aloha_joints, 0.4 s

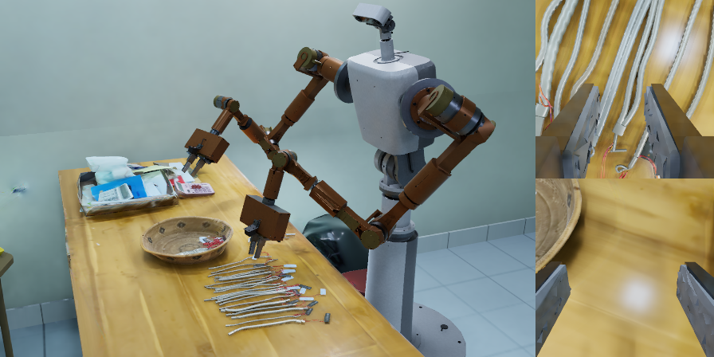R joints 126 -70 -81 -112 33 91 2, 534 -339 181, 66 25 -71, 36 -93 1, 45. L joints 42 116 -66 -87 14 113 -61, 453 128 74, 29 5 -95, 31 -95 4, 18. Camera 951 1616 874, -32 -88 -34, -94 34 0
[0.740, 2.019, -1.145, -1.525, 0.244, 1.979, -1.070, 0.21, 2.198, -1.213, -1.410, -1.961, 0.581, 1.582, 0.032, 0.54]

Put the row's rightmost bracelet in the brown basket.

[0.475, 2.019, -1.108, -1.145, -0.162, 1.953, -1.351, 0.21, 2.192, -1.212, -1.407, -1.962, 0.598, 1.568, 0.024, 0.54]
